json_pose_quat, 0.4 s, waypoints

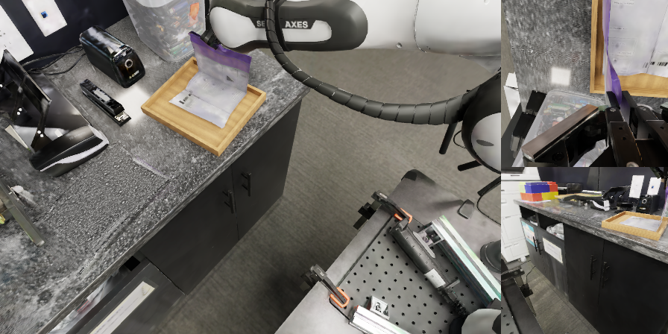R 855 -30 162, 40 0 -92, -22 97 -9, 7. Camera 334 364 715, 35 -34 -87, -70 -72 0
{"arm": {"position": [0.855, -0.030, 0.162], "rotation": [0.201, -0.116, 0.972, -0.025], "gripper": 0.007}}

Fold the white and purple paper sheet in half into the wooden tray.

{"arm": {"position": [0.837, 0.029, 0.143], "rotation": [0.202, -0.117, 0.972, -0.030], "gripper": 0.000}}
